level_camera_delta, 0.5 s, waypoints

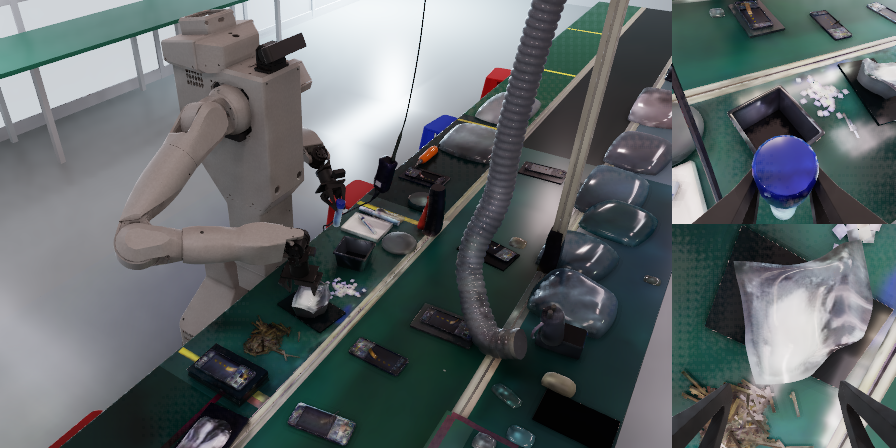R -105 1208 1400, 4 99 16, 96 0 -26, 76. L 12 1141 1774, 38 55 -75, -86 -9 -50, 33. Camera 1318, 0 56 83, 100 0 0

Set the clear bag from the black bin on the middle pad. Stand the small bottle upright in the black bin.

R491476486500500501500 L496504493500490494481
